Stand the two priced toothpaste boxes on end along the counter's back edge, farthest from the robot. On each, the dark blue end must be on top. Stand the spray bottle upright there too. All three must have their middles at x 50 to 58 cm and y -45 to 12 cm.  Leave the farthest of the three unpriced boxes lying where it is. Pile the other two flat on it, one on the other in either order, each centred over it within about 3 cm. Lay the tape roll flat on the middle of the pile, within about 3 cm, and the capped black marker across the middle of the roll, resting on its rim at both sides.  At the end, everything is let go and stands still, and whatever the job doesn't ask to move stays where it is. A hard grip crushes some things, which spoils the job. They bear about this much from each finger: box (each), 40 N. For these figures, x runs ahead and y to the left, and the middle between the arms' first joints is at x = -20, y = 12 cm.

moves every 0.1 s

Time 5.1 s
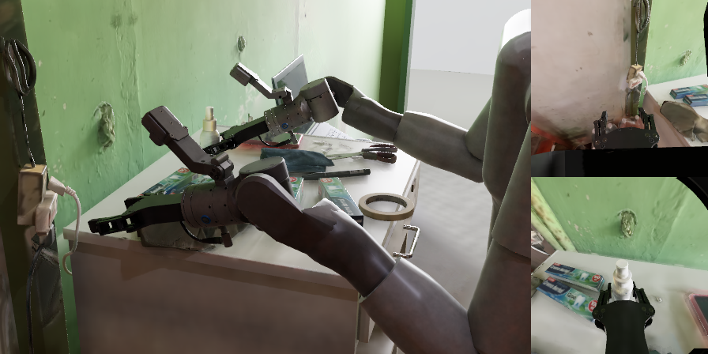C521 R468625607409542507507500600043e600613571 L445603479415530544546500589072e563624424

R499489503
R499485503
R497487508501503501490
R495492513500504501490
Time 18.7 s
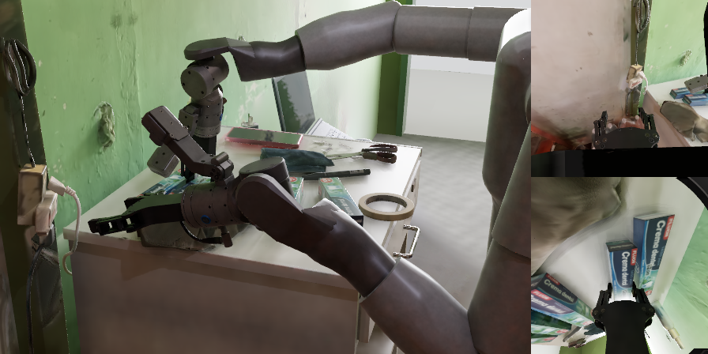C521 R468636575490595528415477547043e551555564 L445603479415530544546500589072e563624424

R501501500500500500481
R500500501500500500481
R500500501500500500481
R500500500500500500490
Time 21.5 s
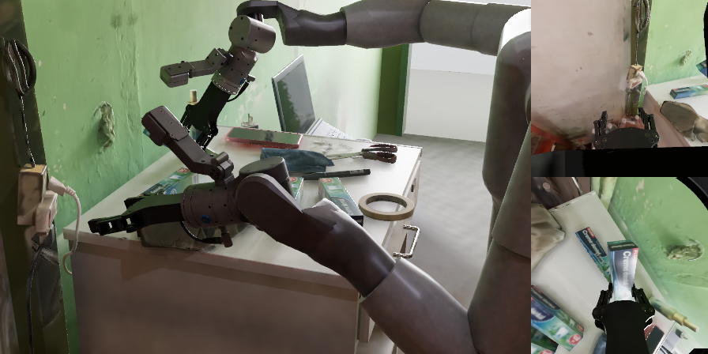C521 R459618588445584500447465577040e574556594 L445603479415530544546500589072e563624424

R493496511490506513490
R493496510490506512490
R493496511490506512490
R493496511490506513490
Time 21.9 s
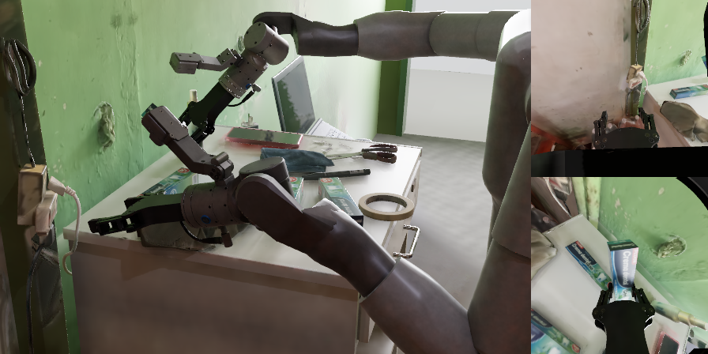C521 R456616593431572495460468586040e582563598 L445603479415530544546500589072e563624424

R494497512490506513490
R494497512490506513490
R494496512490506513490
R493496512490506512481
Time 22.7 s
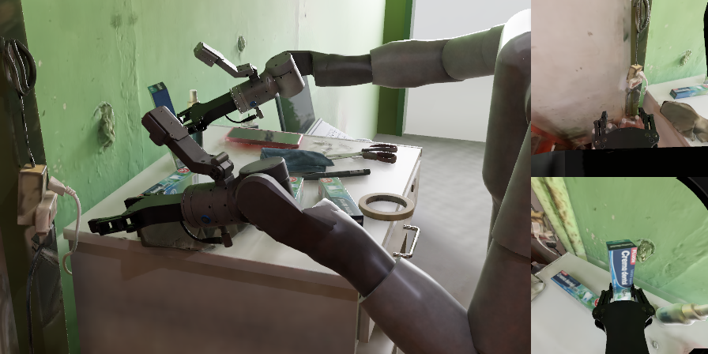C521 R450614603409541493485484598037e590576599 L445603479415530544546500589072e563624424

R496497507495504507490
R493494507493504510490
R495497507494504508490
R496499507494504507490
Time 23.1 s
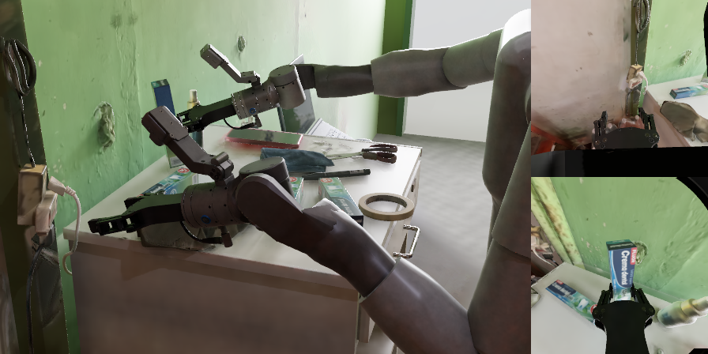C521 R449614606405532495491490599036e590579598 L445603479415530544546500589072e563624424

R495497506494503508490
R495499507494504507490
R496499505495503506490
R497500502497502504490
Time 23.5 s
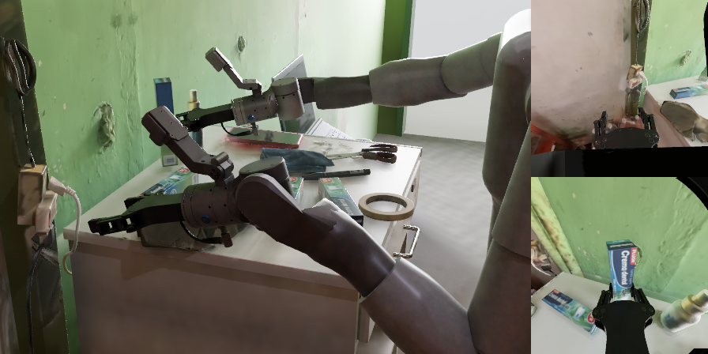C521 R447614608402522498497497600036e589583596 L445603479415530544546500589072e563624424

R499502501
R498502500499500502490
R498501501
R499502500
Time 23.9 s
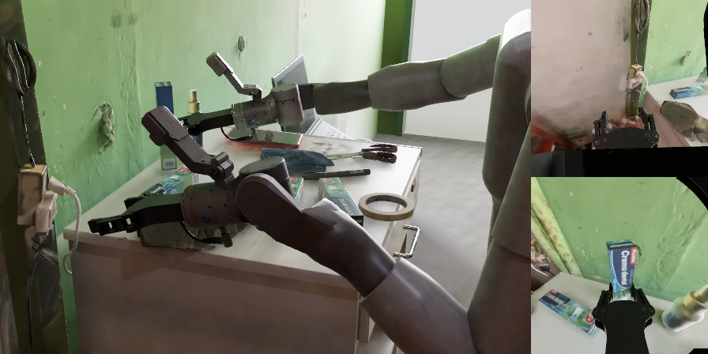C521 R447616609402520498497498600036e589584595 L445603479415530544546500589072e563624424

R499501500499500502490
R499501499
R499501499
R498500500
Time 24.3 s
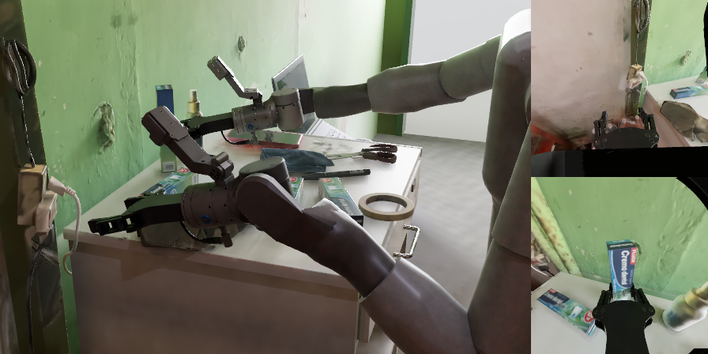C521 R447618609402519498498499600036e588585594 L445603479415530544546500589072e563624424

R498500500499500501490
R498501500
R499500499499500502490
R499500499
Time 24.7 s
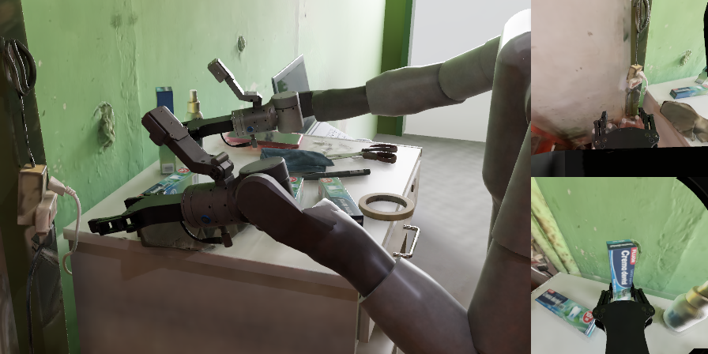C521 R447618609402518498498500600036e588585593 L445603479415530544546500589072e563624424

R499502499
R499502498
R500502498
R500502498
R500502498
R500502498
R500502498
R500502498
R500502498
R500502499
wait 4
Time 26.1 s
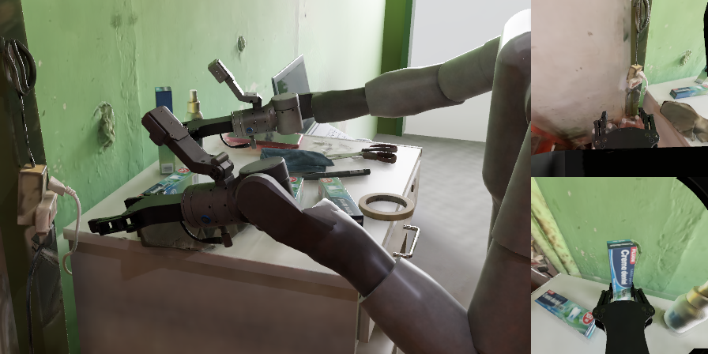C521 R446618609401517498498500600036e587586593 L445603479415530544546500589072e563624424

R500501499500500499525
R500501499500500499525
R500499500500500500518
R500496502
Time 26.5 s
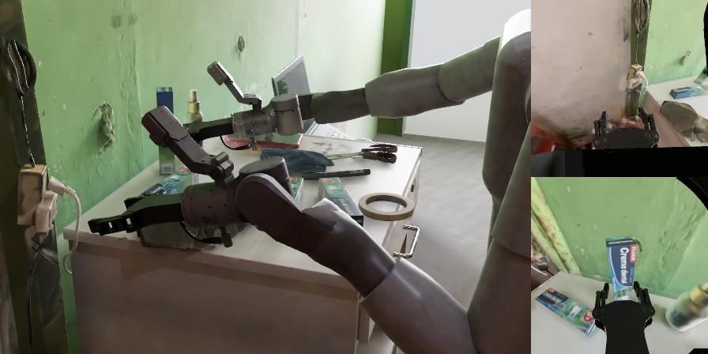C521 R446620609402518498498500600060e587586593 L445603479415530544546500589072e563624424

R500496502
R500497501
R500497501
R505495501
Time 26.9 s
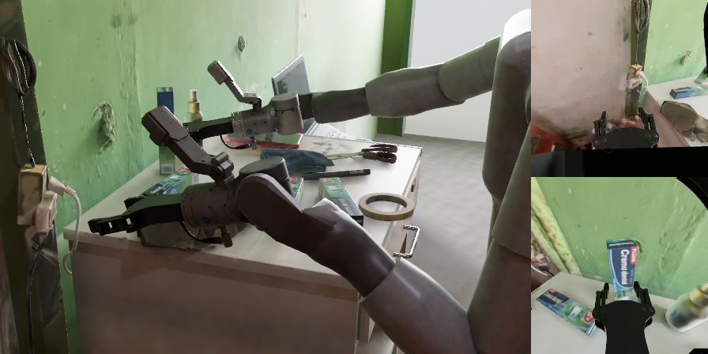C521 R447619609402518498498500600060e588586593 L445603479415530544546500589072e563624424

R510493501501500500500
R513494500
R513494498
R513494498501500499500
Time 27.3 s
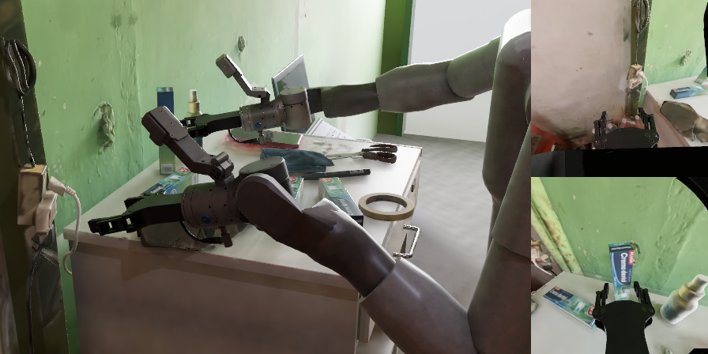C521 R451616609402518498498499600060e594584597 L445603479415530544546500589072e563624424

R509497499
R508499496503498497500
R510500492504497495500
R511498490505497495500
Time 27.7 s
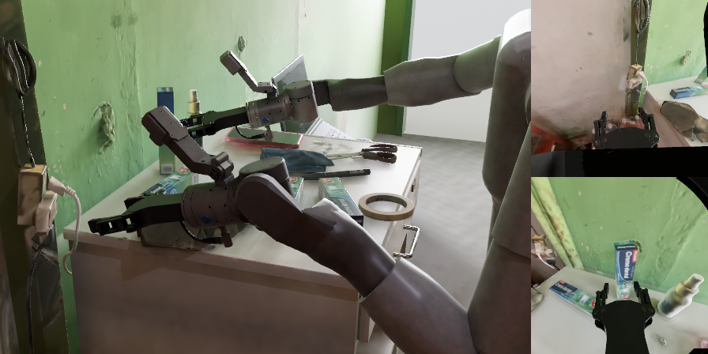C521 R455615607403523496495495600060e598582599 L445603479415530544546500589072e563624424

R510499490505497496500
R508501489506496495500
R507503488507496493500
R507501487508496493500
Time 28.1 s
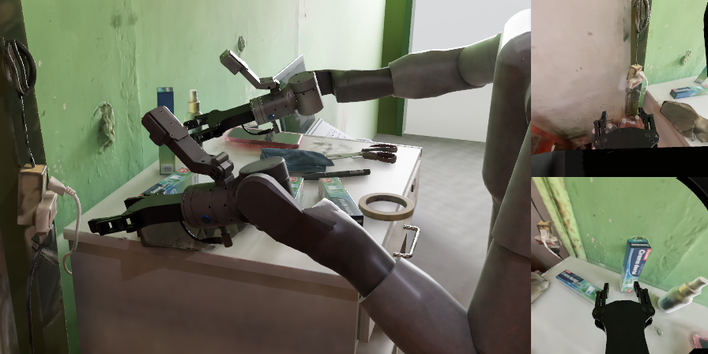C521 R458615602405532494489487599060e600579601 L445603479415530544546500589072e563624424

R505500490506497495500
R505501490505496495500
R506503489507496494500
R507502487508495493500
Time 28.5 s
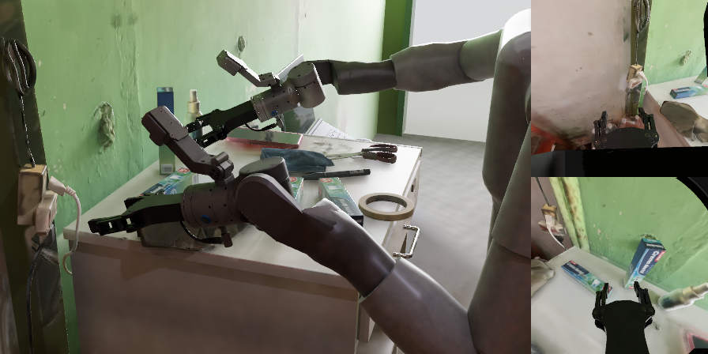C521 R461616598409540492483479596060e601576603 L445603479415530544546500589072e563624424

R504501490505497496500
R503501490505497496500
R506505488507496493500
R505502486508495493500
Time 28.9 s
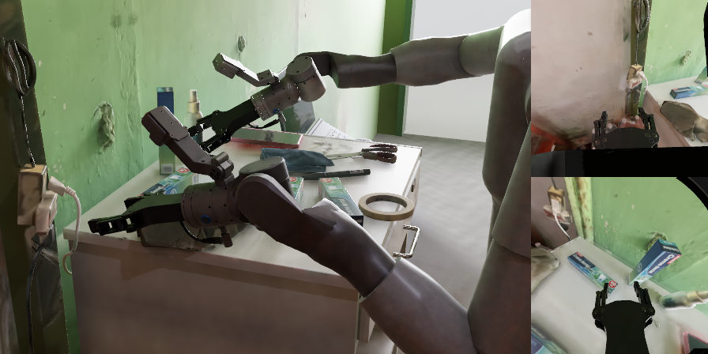C521 R463617594413548492476472593060e600574603 L445603479415530544546500589072e563624424

R504501487508495493500
R504502486508495492500
R502502486507495493500
R501502484508494493500
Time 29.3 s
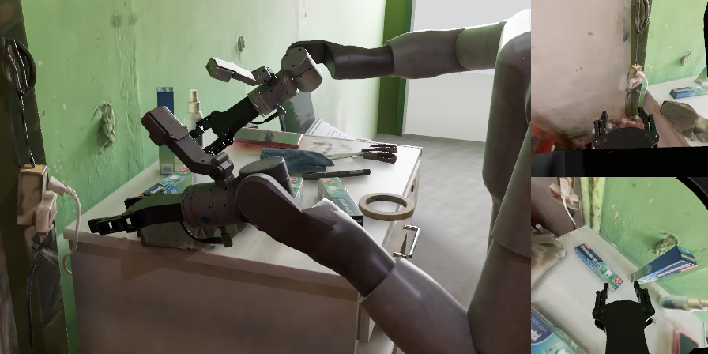C521 R464619589419559492466465587060e597571603 L445603479415530544546500589072e563624424

R501503484509494492500
R500501486507495494500
R499501487507495493500
R500504486509495491500
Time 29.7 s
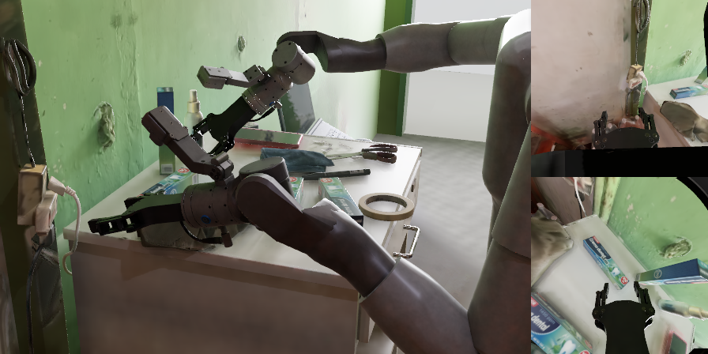C521 R465620584427568494456460580060e592567602 L445603479415530544546500589072e563624424

R498501489507496494500
R497501489507496494500
R497504489509495491500
R496502487508494492500
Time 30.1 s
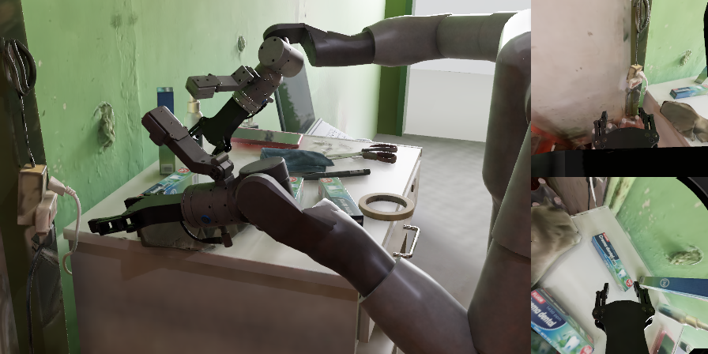C521 R464621579435576497446457572060e584563599 L445603479415530544546500589072e563624424

R494501490509495492500
R493503490510495491500
R493502488509495493500
R493502492508495493500
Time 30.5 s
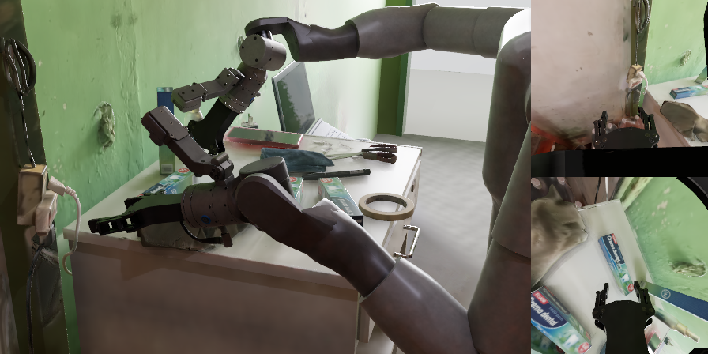C521 R462622575445583503436455562060e575558594 L445603479415530544546500589072e563624424

R493503492508495493500
R492501493508496494500
R496501495505498496500
R496501497504498496500
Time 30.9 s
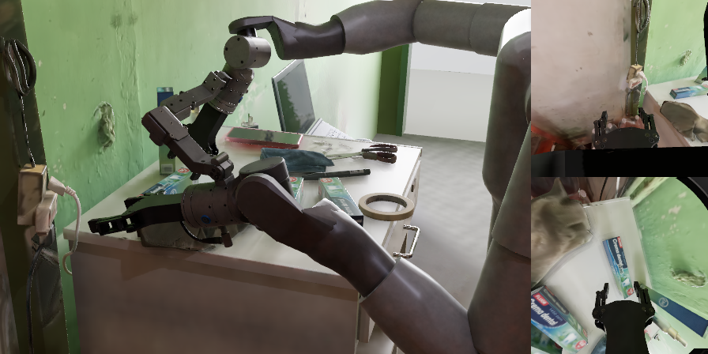C521 R460623572451587508429455555060e568554588 L445603479415530544546500589072e563624424

R496502497505498495500
R494501495506497496500
R495501495505497496500
R496502496504498496500
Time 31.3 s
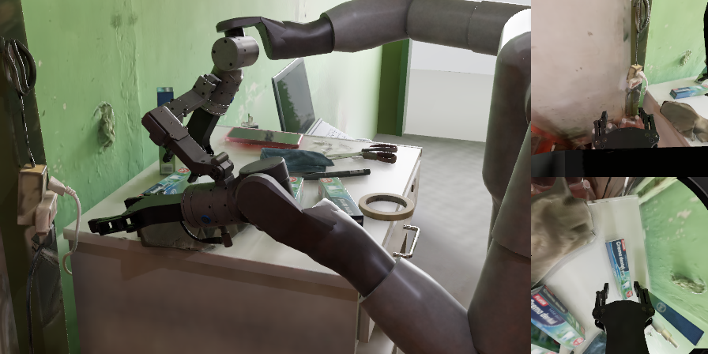C521 R458624570456589512425457549060e563552583 L445603479415530544546500589072e563624424

R497501498503499498500
R497501498503498498500
R497501498503498497500
R497501497504498497500
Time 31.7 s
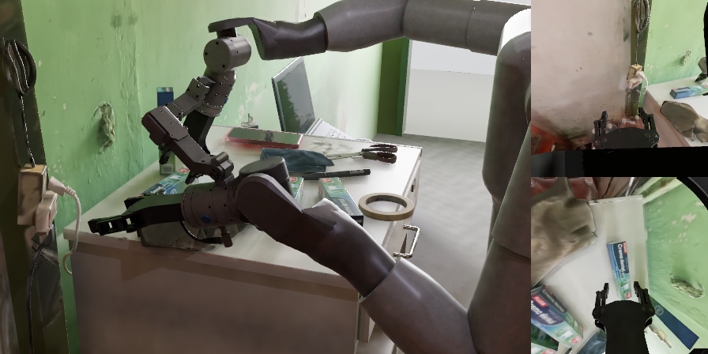C521 R457624569459590514422458546060e560550579 L445603479415530544546500589072e563624424

R497501498504499497500
R497501497503499497500
R497500498503498498500
R497501498503498498500
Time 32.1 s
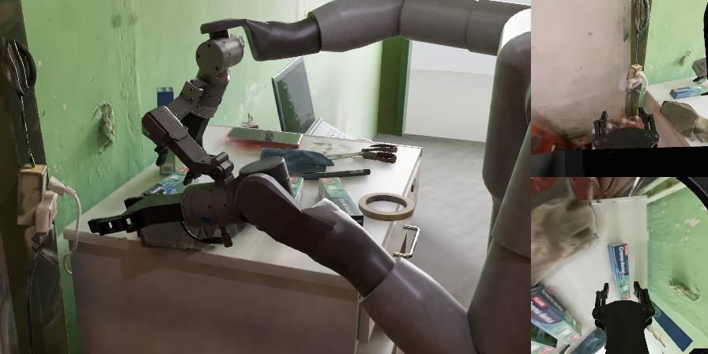C521 R456624568462591517419459542060e557550574 L445603479415530544546500589072e563624424

R498501498503498497500
R498501498503499498500
R498501499503499498500
R498501498503499497500
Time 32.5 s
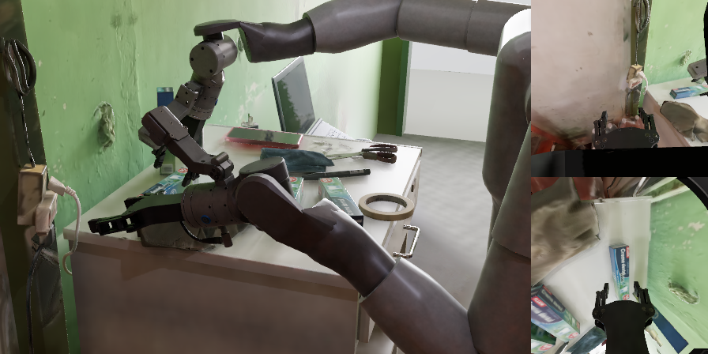C521 R455625567465592520417460539060e555549570 L445603479415530544546500589072e563624424

R497501497503499497500
R497500498502499498500
hold
hold
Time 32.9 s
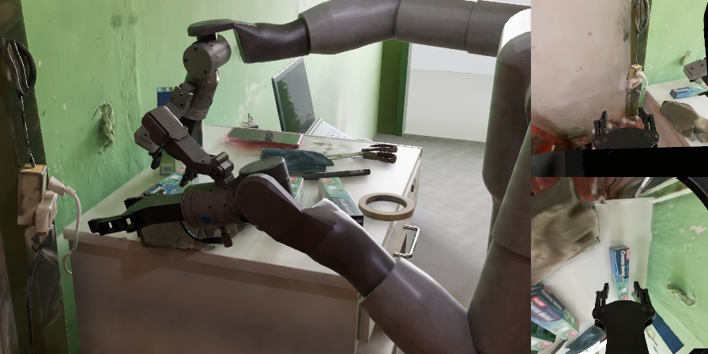C521 R454625567467592521416461538060e553549567 L445603479415530544546500589072e563624424

hold
hold
R499505500
R497509501
R497511502501500500500
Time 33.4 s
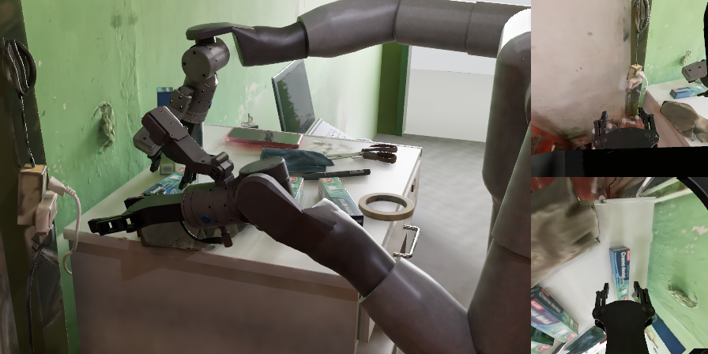C521 R453627567467592521416461538060e552551565 L445603479415530544546500589072e563624424

R497510502
R497508501
R497507502
R498507502500500501500
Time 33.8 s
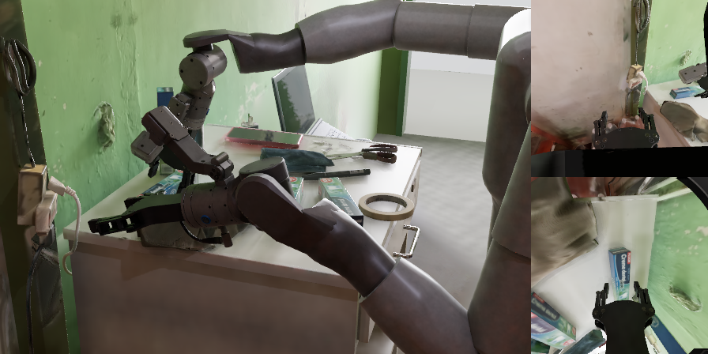C521 R452629567467592522416461537060e551553563 L445603479415530544546500589072e563624424

R498507501
R499506501
R498505501
R498505500
